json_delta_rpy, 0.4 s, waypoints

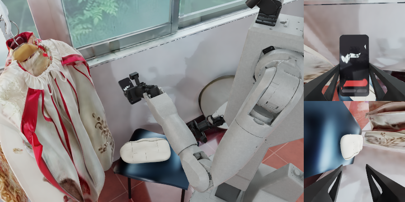R 335 -84 170, 69 52 -51, 40 32 86, 60. L 645 40 489, 81 -32 -48, -39 -92 -3, 72. Camera 78 891 1301, 35 -67 -66, -89 -46 0

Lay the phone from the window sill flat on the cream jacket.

{"right": {"position": {"x": 0.2, "y": 0.0, "z": 0.2}}, "left": {"position": {"x": -54.3, "y": 12.9, "z": -144.7}, "rotation": {"roll": 6.0, "pitch": 13.0, "yaw": -3.0}, "grip": 0.69}}
